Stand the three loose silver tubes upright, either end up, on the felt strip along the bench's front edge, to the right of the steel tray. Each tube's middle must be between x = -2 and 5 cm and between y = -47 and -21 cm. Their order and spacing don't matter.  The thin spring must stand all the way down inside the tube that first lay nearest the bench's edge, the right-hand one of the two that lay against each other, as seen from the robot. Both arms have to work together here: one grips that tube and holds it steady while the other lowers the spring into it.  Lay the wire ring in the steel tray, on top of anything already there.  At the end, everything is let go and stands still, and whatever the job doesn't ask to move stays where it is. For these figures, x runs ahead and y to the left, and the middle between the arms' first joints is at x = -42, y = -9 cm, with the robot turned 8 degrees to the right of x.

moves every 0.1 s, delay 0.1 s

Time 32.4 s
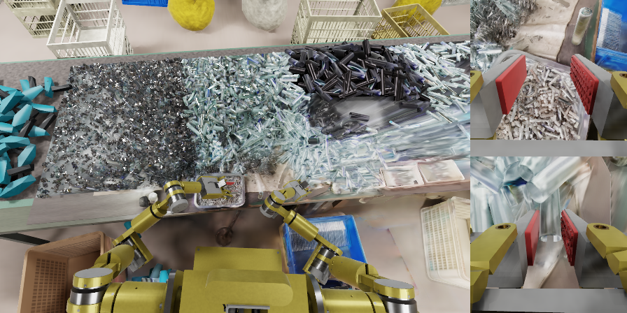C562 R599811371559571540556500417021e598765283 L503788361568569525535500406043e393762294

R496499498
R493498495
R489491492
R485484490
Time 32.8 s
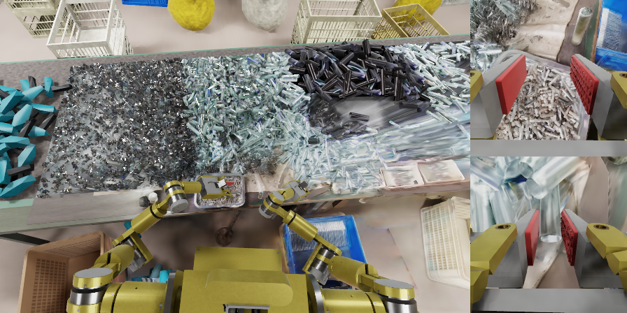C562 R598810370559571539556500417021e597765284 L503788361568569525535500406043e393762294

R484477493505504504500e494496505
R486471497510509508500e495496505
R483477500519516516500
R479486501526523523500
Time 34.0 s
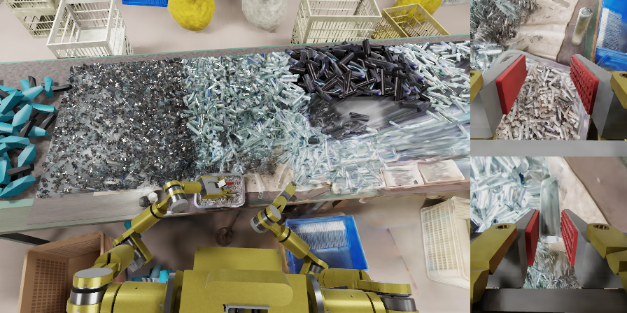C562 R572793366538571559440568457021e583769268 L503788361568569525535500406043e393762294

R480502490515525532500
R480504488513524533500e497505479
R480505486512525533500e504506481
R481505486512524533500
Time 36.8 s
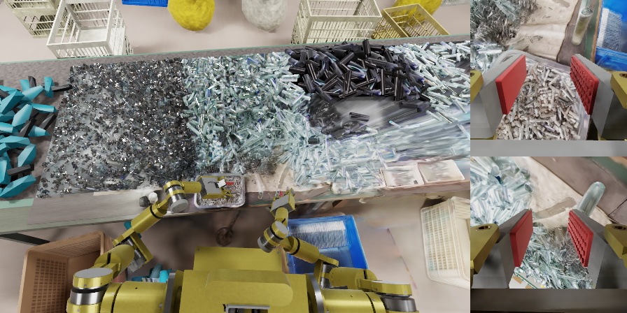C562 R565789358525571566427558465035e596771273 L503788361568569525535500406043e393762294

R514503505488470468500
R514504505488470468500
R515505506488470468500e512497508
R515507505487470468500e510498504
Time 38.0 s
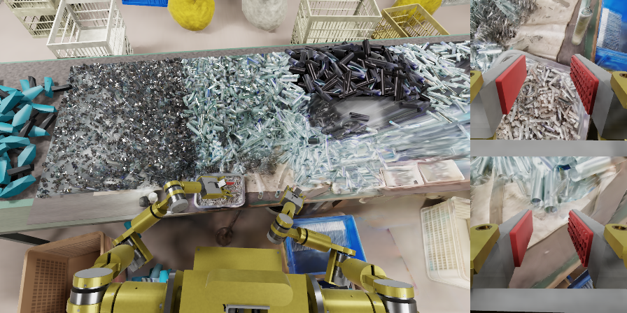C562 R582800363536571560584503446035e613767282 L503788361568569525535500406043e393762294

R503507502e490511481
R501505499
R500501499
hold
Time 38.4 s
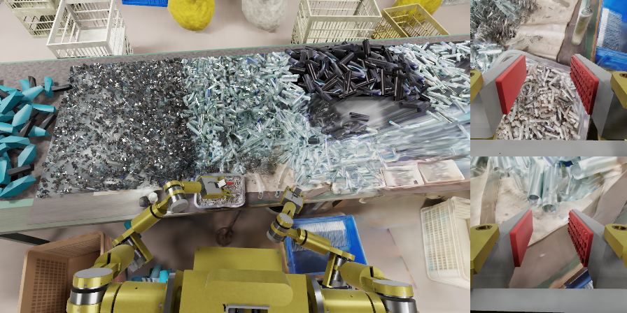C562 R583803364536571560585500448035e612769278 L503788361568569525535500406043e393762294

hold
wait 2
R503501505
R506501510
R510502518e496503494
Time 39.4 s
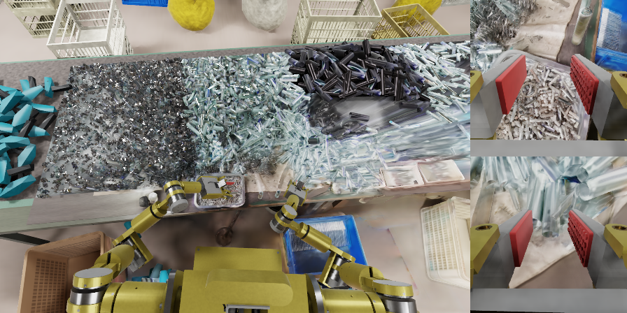C562 R588806374536571561586500449035e612770276 L503788361568569525535500406043e393762294

R504513504e492506488
R502510502e489507486
R500507500
R500503500500500500480
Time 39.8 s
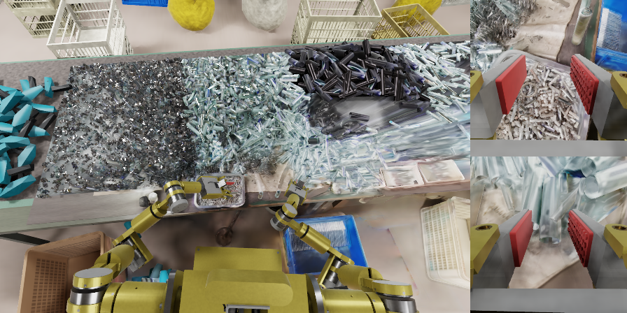C562 R590810376536571561586500449035e610771274 L503788361568569525535500406043e393762294

R500500500500500500480
R500500500500500500486
R500500500500500500495e495502496
R500500500500500500495e495502496
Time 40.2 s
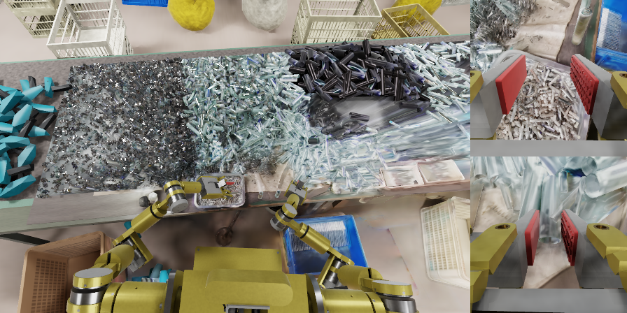C562 R590811376537571561586499449021e610771273 L503788361568569525535500406043e393762294

R499500499500500500495
R500500500500500500505
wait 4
R498499496
R495499492
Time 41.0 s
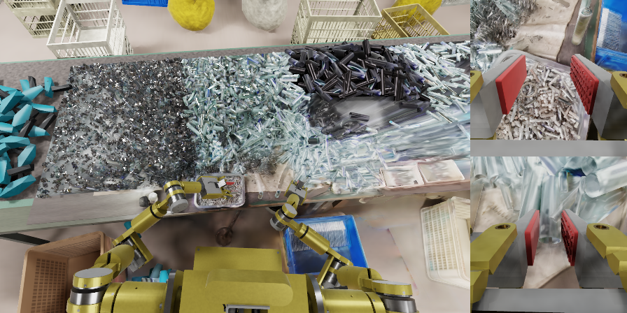C562 R590811376537571561586499449021e609771272 L503788361568569525535500406043e393762294

R493491488
R491483485
R492477488503506506500
R495472493506512511500e478501494
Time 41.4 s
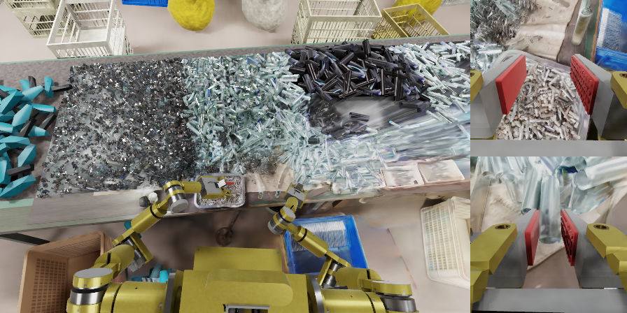C562 R587806371537571560585501447021e606772270 L503788361568569525535500406043e393762294

R495479495511522519500e474502489
R495487496515530527500
R496490496515530528500
R496492495515531528500
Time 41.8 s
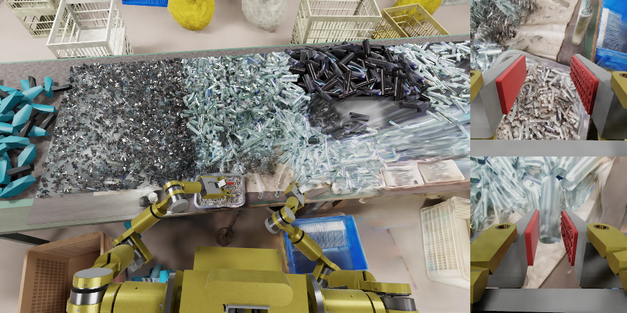C562 R585797368537570561554537425021e596773266 L503788361568569525535500406043e393762294

R496492495515531528500e488499495
R496493495515531529500e494499499
R497493496515531528500
R497495495514531528500
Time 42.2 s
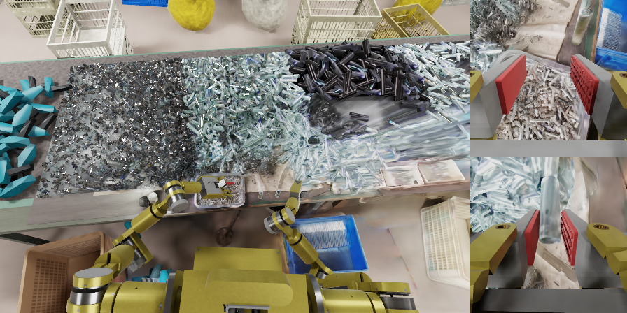C562 R584794367536571561492568427021e589773262 L503788361568569525535500406043e393762294

R497497494514531528500e490499491
R497498493515531528500e497500495
R497498494515530527500
R497500493514530528500
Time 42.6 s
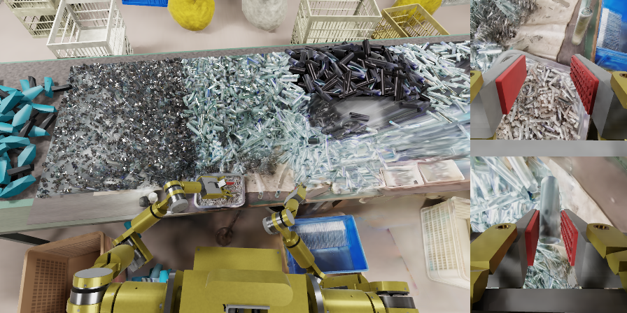C562 R583792364536571561433565464021e583773257 L503788361568569525535500406043e393762294

R498502492514531528500e498501494
R497502493514531528500e504502498
R497501494515531528500
R498503493514531528500
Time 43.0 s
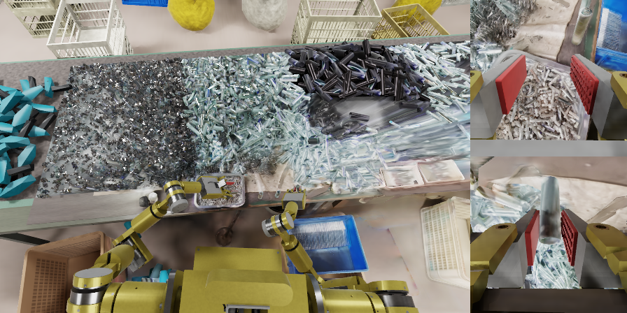C562 R581793361535571561407530518021e580773253 L503788361568569525535500406043e393762294

R498511493510522520500e508504495
R499516496506513511500e514505496
R501515498502506505500
R501512500
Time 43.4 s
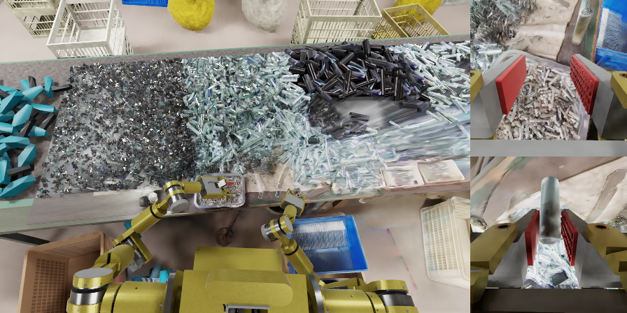C562 R580797359535571561412501548021e582774250 L503788361568569525535500406043e393762294

R500508500e521504510
R500504499e525505516
R501501501
hold
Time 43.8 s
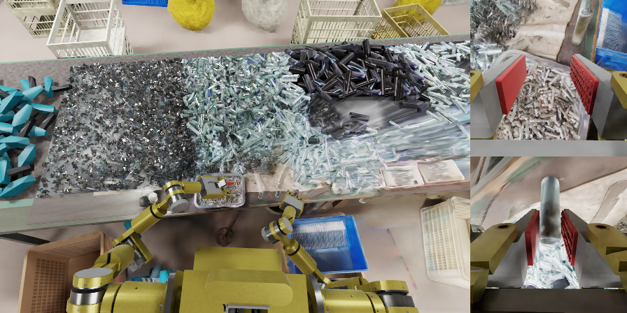C562 R580800359535571561413500549021e588775253 L503788361568569525535500406043e393762294

hold
hold
R500499500501500500516
R500499500501500500516
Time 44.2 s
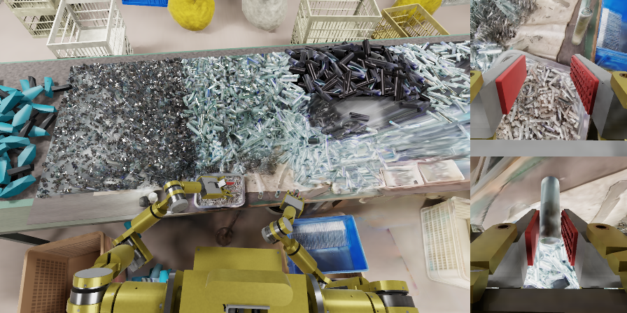C562 R580800359535571561413500549022e589775253 L503788361568569525535500406043e393762294

R500496499500500500514e510500512
R499491498e511499516
R500482497
R500475495
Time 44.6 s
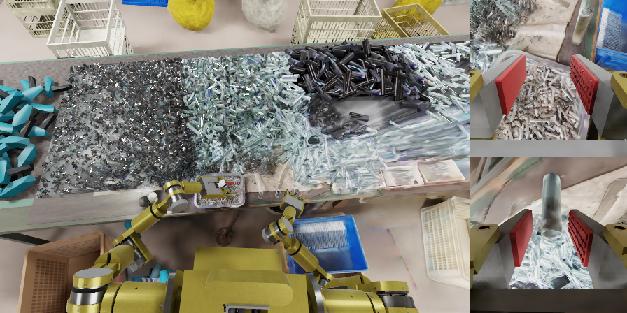C562 R580798358535571561413501549035e592775257 L503788361568569525535500406043e393762294

R510476496
R519478498e512499513
R522482498e517500513
R522484500
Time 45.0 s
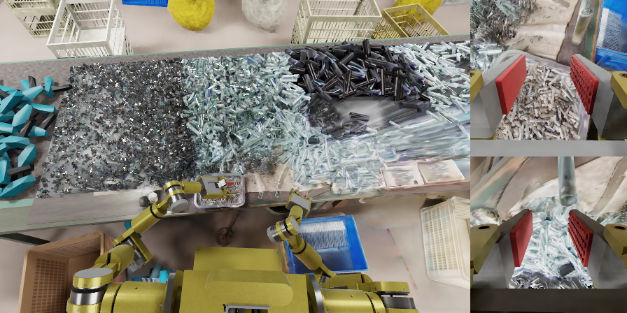C562 R586788356535571561413501549035e593774261 L503788361568569525535500406043e393762294

R516489500
R510494500
R505497500
hold
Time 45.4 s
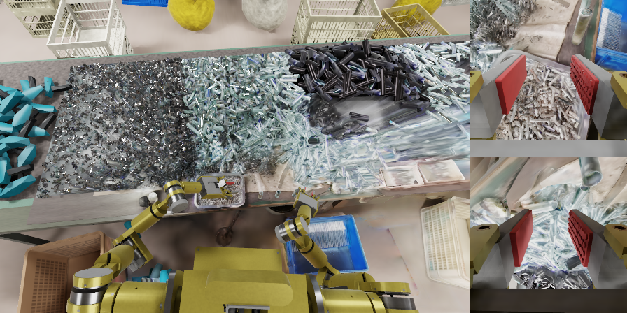C562 R591784356535571561413500549035e597774263 L503788361568569525535500406043e393762294

hold
hold
hold
hold
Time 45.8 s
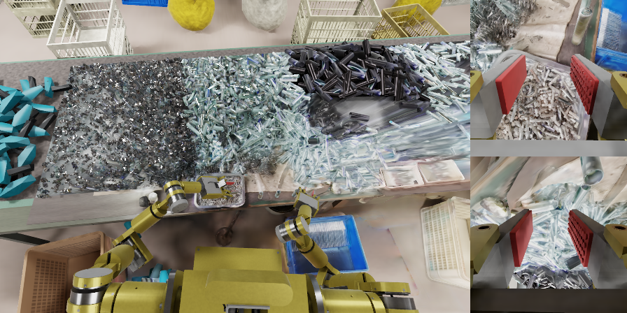C562 R592784356535571561413500549035e597774263 L503788361568569525535500406043e393762294

hold
hold
hold
hold
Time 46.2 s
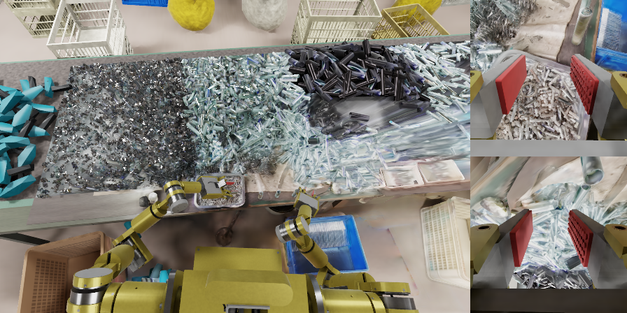C562 R592784356535571561413500549035e597774263 L503788361568569525535500406043e393762294

hold
hold
hold
hold
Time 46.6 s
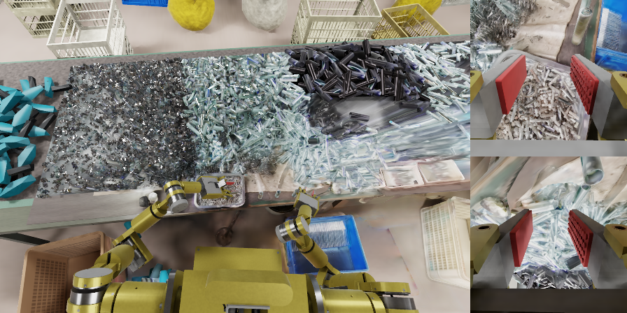C562 R592784356535571561413500549035e597774263 L503788361568569525535500406043e393762294

done
